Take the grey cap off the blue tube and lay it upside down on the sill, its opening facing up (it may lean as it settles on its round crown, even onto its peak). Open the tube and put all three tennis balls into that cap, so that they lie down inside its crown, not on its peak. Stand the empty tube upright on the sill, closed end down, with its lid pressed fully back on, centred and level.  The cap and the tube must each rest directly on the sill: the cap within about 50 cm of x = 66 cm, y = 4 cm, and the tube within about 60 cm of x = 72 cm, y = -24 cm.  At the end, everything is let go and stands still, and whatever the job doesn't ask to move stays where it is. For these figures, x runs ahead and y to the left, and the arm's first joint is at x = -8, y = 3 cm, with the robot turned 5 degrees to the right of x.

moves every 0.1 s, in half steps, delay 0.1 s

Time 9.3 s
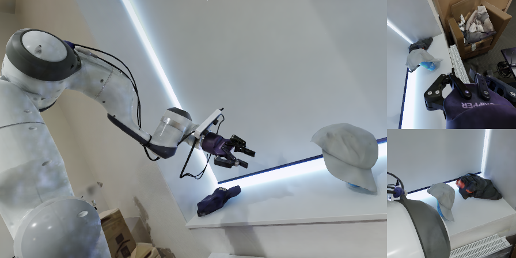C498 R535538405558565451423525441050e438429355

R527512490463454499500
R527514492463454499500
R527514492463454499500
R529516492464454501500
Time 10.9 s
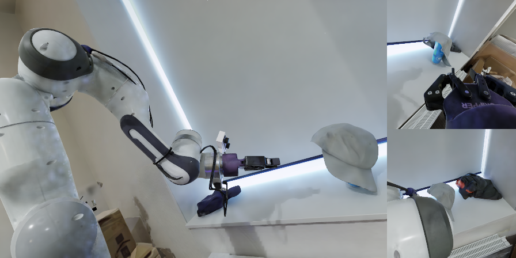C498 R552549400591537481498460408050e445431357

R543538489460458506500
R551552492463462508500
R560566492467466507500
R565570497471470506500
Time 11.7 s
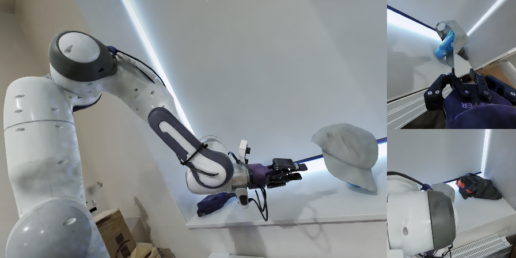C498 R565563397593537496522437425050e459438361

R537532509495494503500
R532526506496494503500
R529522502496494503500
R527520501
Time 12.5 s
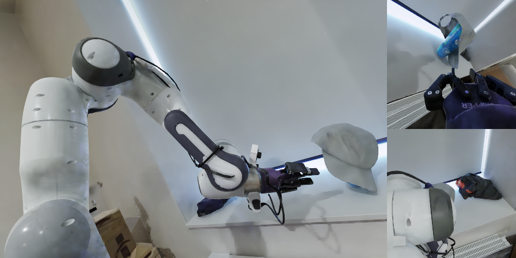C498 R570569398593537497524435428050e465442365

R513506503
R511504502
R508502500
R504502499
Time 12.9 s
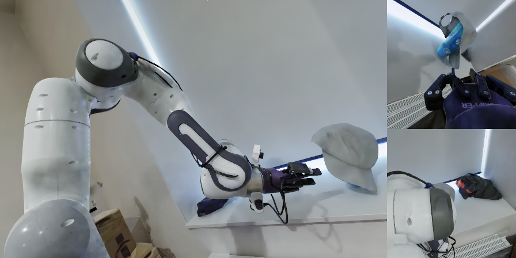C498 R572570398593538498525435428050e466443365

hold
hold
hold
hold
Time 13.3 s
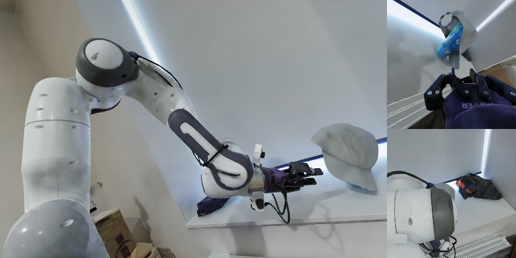C498 R572570398592538498526436428050e467443365

hold
hold
R526510499500498500500
R552520495500496500500
R564524491
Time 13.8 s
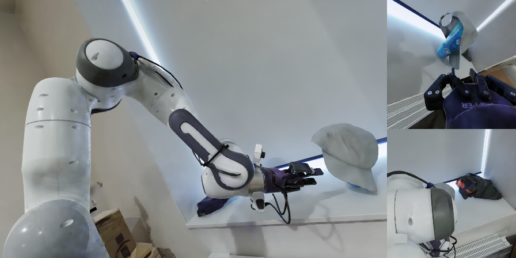C498 R574570398592538500526436428050e468444365

R569530490
R564532495
R555530501
R540522506
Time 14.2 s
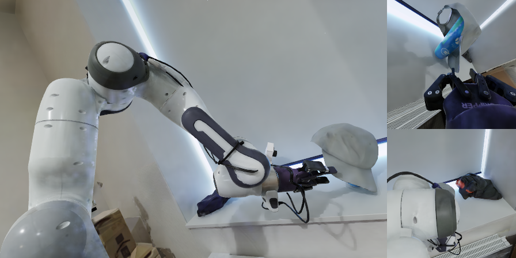C498 R583574396592538500527436428050e473448366

R534518505
R529514504
R527512503
R527510501
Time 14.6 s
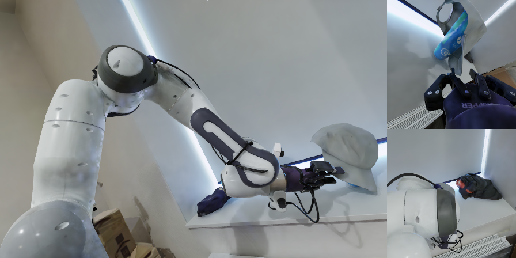C498 R587576397592538500527436428050e476451367

R520508500
R520508500
R520508500
R520508500
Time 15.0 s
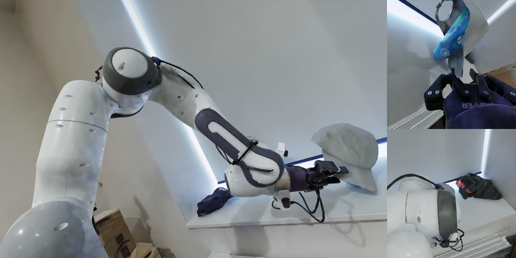C498 R589577397592538500527436428050e478453367

R516506499
R510504500
R506502501
R504502501
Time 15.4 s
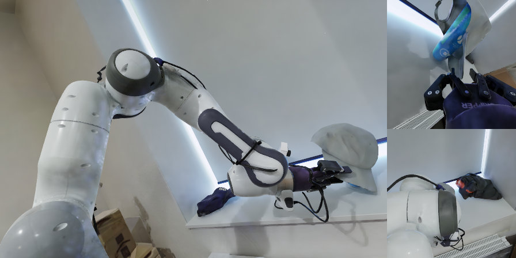C498 R591578397592538500527436428050e479454368

hold
hold
hold
hold
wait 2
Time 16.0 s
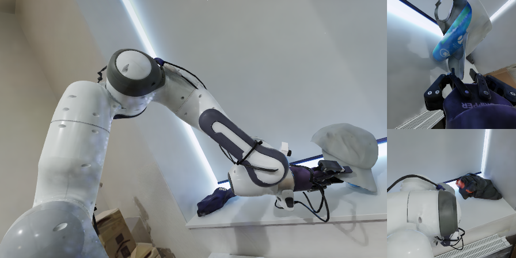C498 R591578397592539500527436428050e479454368

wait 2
R500500500500498500460
R500500500500498500460
R500500500500500500460
R498498498500500500462
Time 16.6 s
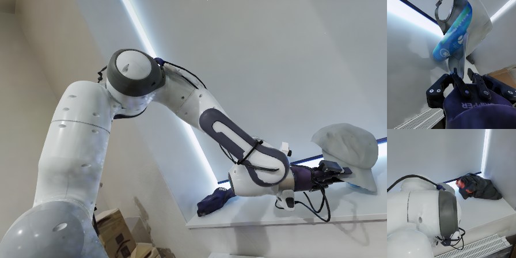C498 R591578397592539501527436429028e479454367

R498498500500500500471
R498498500500500500481
R498498500500500500490
R498498500500500500495
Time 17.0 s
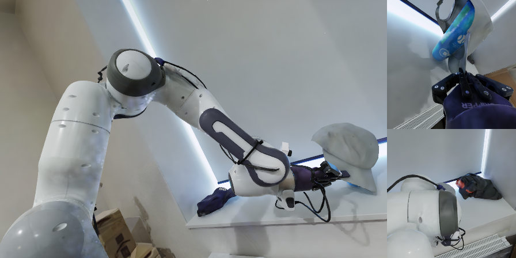C498 R591578397592539501527436429005e479454367

R498498500500500500495
R500498500500500500495
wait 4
R501488496
R501478494
R503460487
R506442478
R507424472
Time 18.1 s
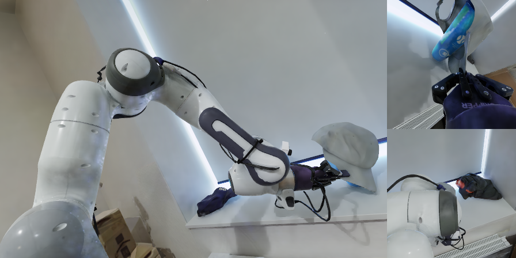C498 R592576396592539501528436428005e478453366

R506414468
R498386462508502498495
R493364455518506498495
R481342455528510496495
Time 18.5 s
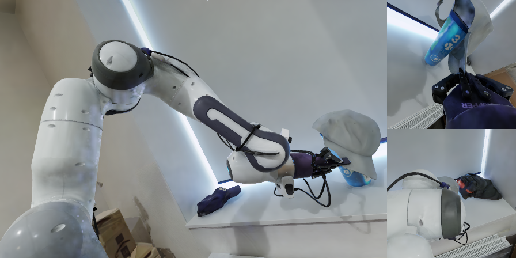C498 R595564393592539501527439425005e473447362

R473328457536512497495
R464326463542512495495
R458328466544514495495
R452340477546514497495
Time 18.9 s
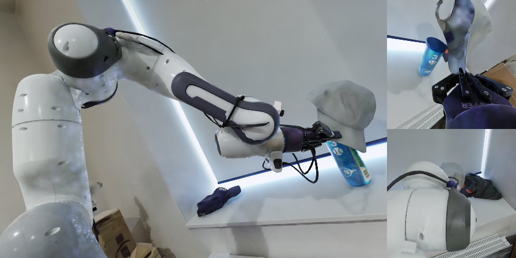C498 R594540388593538503521455413005e462437354

R449354488548516496495
R445386509553518497495
R442414528555520499495
R439448551555518499495
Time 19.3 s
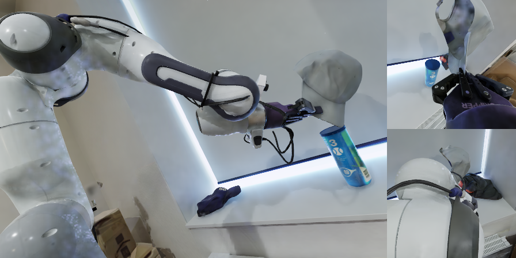C498 R589521389593535506515477404005e450431348

R437472572555518501495
R450486555539514500495
R456496556536514499495
R458500555536516497495
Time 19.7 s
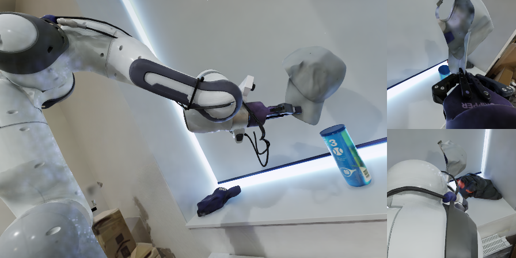C498 R582518399593536510511500401005e445430347

R463500550534516497495
R461504561534516497495
R460508565534516497495
R461512567534516497495
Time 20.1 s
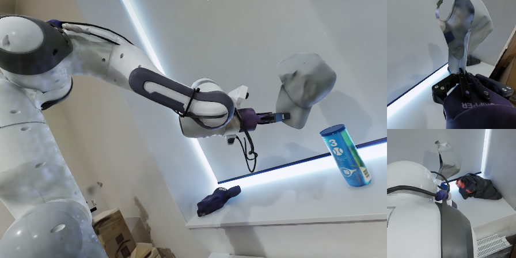C498 R577520410593535512506518402005e444430349

R461522571534514497495
R464530573535514499495
R466536574535514499495
R478528551524514499495
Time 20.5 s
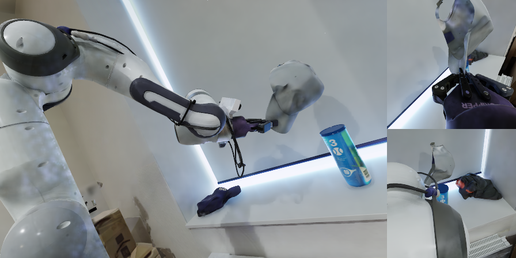C498 R570523422593534515502535406005e445430352

R478530553524514499495
R479530557527512501495
R475532568529512500495
R483526557522512500495
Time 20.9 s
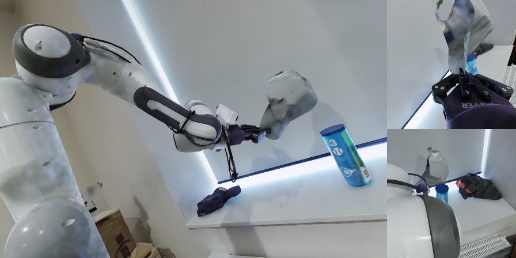C498 R565527431593534517499547412005e447431355

R484528562522512500495
R485532568524510499495
R481536577529510500495
R488530562522510500495
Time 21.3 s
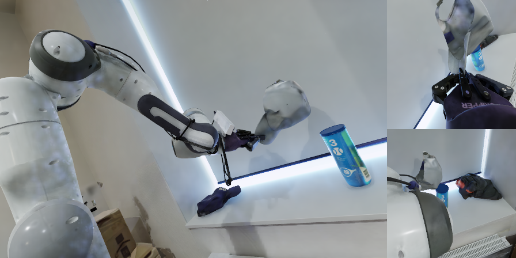C498 R561532441592533519496557418005e449433360

R487534564522510500495
R485534566522510500495
R481538575527510501495
R486532560520510500495
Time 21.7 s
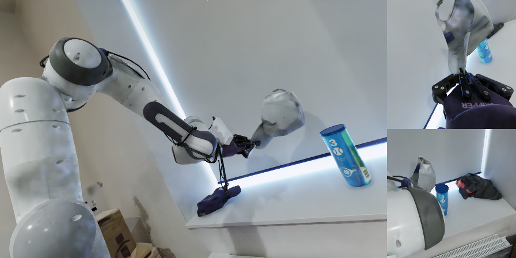C498 R557537451592533522494567426005e452436365

R485534564522510500495
R485536566525510501495
R480540573527510501495
R486534560520510500495
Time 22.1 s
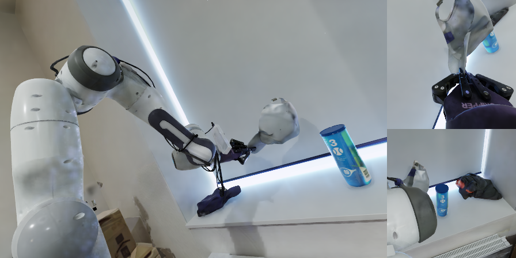C498 R553542461591532525492575434005e455439370

R484538562520508500495
R483540567523508501495
R480542573527508501495
R486534560520508500495
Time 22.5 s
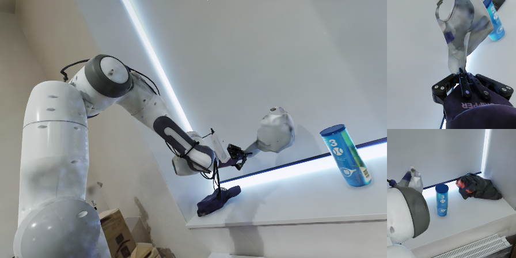C498 R549547470591531528489582444005e457443375

R485538564522508500495
R483542567524506499495
R481546575527506501495
R486538562520504498495
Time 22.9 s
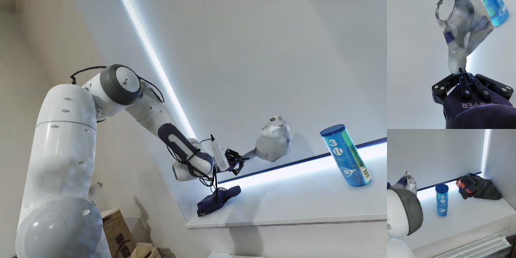C498 R545553479590531530485588454005e460448381

R485540566522504498495
R485544568524504497495
R481550575526502499495
R486542560520502498495
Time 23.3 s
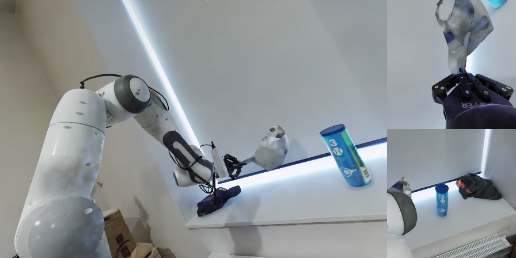C498 R541559489589529534483592465005e462454387

R487554556518502498495
R488562551518504496495
R488568551520504496495
R491560545515502495495
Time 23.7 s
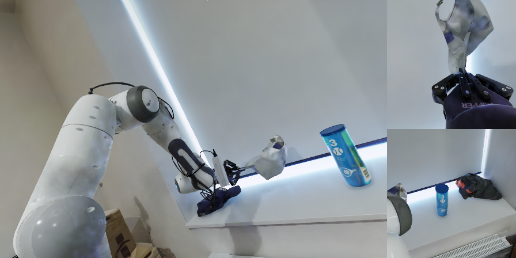C498 R538567496589528536481594473005e464461392

R495560536511502496495
R499552525507502494495
R504544518507504494495
R503538514505504493495
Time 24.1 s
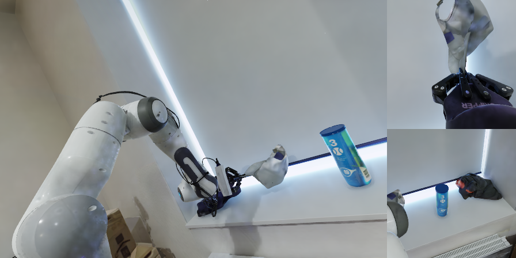C498 R536576500588528538480595478005e466468397

R502532512505504493495
R500526510503502493495
R500522510502502491495
R502518508502502491495
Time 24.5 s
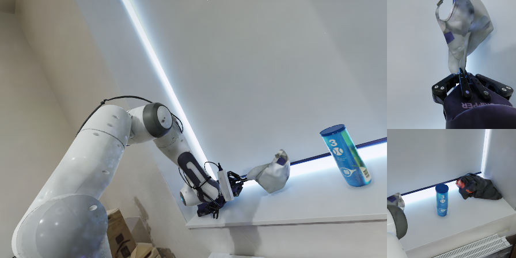C498 R536581501588528538479596479005e467472399

R502518508502502491495
R501518506502502491495
R501516504501502494495
R503514504501502494495
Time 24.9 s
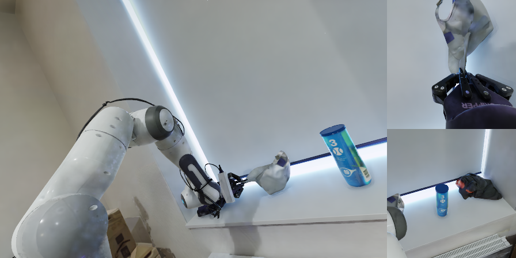C498 R536582502589526538480596480005e467474400

R502512502
R502512502
R502512500
R500512500
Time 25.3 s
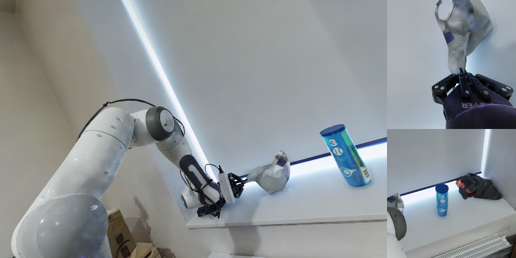C498 R536582502589526538481596480005e467475400

R500510500
R502508500
R502506498
R504504497
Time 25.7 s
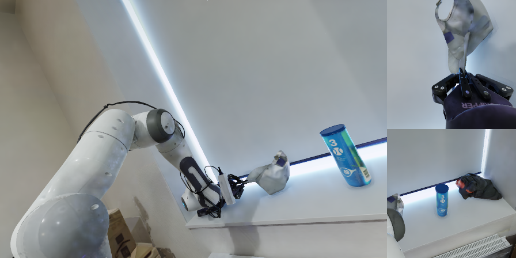C498 R536583502590523538483597480005e466476401

R504504497
R504504497
R502504498
R502504498
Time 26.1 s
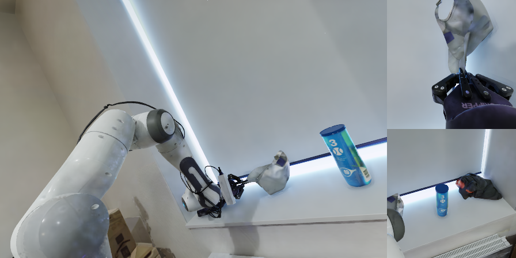C498 R536583502590523538483597481005e466477401

R502504498
R502504498
R502504498
R502504498
R499504496500500502540
R499504496500500502540
R499504496500500502540
R496494503498498500540
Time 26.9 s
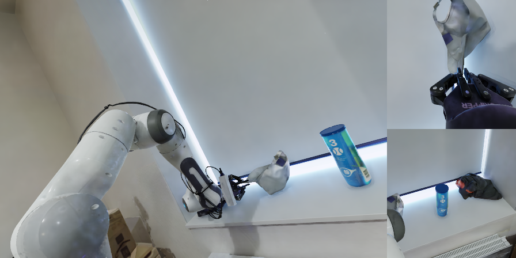C498 R537585501590524537482597481024e466477401

R467478497500498500540
R440466488500498498540
R417446456490498502540
R406422419483500506537
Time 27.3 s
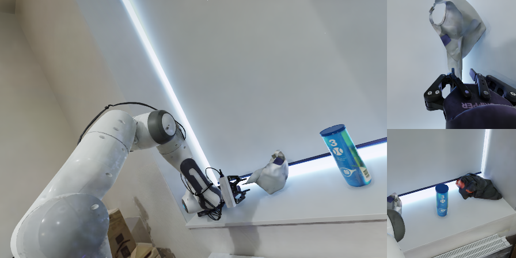C498 R532586501589526538481596480059e466474400

R440400386469502510529
R463408399471502508520
R496402389464500512511
R521416392458498515500
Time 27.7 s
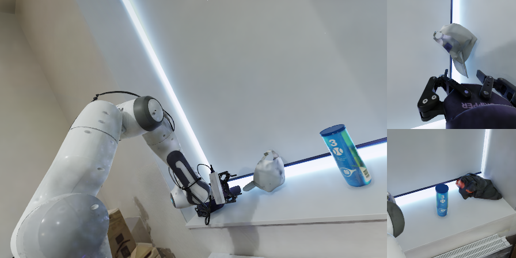C498 R526576492587534535475593471087e462462394

R537428390455498517500
R538438405458498517500
R544444414460496516500
R543450420460494516500
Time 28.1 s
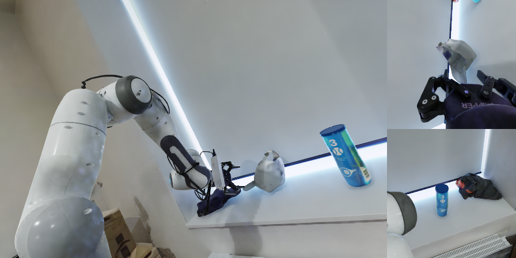C498 R534568480583548529467583454087e462452384

R540456428462494516500
R547456429462492516500
R551456432462490516500
R553456438465490517500
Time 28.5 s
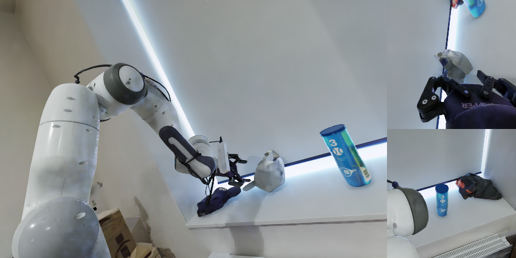C498 R543564471577560522462571440087e463448377

R559454441465488517500
R562456442467486517500
R564458444467486519500
R566460444467484519500
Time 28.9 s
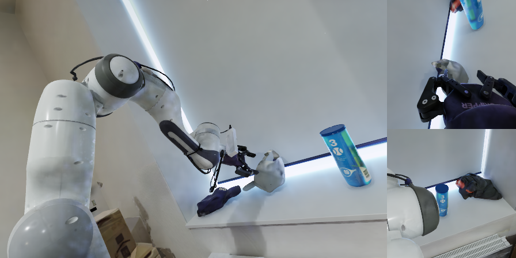C498 R554559463570570515459557428087e465446372

R566460446469482519500
R565462448469480521500
R543470463477484515500
R542474465479484517500
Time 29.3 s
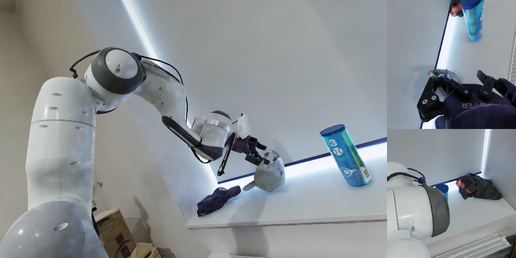C498 R566554454563577510460543419087e468445368

R541476463479482519500
R552476455476480521500
R543482461479484517500
R547486460477482519500
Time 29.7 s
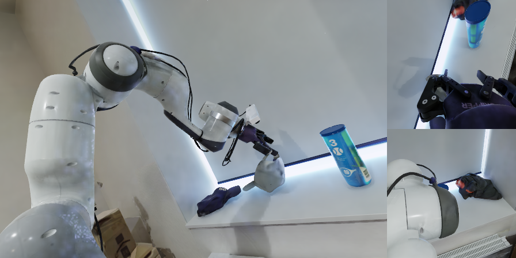C498 R575549448557582508464534413087e471446364

R547492460478482521500
R552490457477478525500
R542492467480482522500
R544492466482480522500
